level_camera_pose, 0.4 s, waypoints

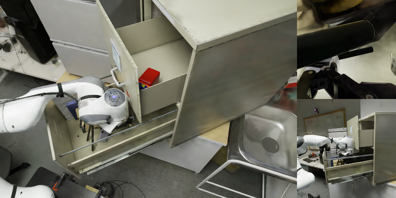R -149 897 443, -7 98 18, 99 5 15, 91. Camera 1107, 0 83 56, 100 1 0
R463724361493598518599505515091

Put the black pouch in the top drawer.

R460727370488595528595503531091
